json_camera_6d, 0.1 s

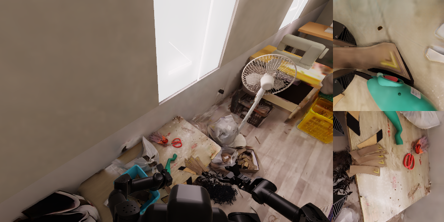R 397 446 1176, -43 0 90, 81 -44 39, 88. L -1 620 1319, 0 66 75, 87 -37 32, 40. Camera 1410, 0 -66 -75
{"right": {"position": [0.397, 0.446, 1.176], "rotation": [-0.398, -0.898, -0.188, 0.809, -0.440, 0.389], "gripper": 0.088}, "left": {"position": [-0.001, 0.620, 1.319], "rotation": [-0.487, -0.657, 0.576, 0.873, -0.369, 0.318], "gripper": 0.040}}

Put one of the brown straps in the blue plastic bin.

{"right": {"position": [0.397, 0.446, 1.176], "rotation": [-0.398, -0.898, -0.189, 0.809, -0.440, 0.390], "gripper": 0.088}, "left": {"position": [-0.001, 0.618, 1.316], "rotation": [-0.628, -0.579, 0.520, 0.778, -0.478, 0.408], "gripper": 0.000}}
